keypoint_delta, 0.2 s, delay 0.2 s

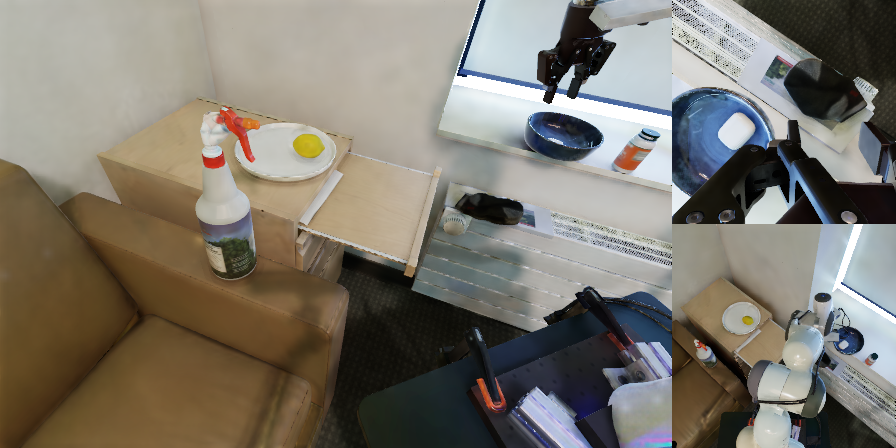R 484 248 665, 18 98 -2, -97 18 -16, 50. Camera 484, 5 70 71, 100 -7 0

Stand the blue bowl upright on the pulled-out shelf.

R531525554503499509495500505
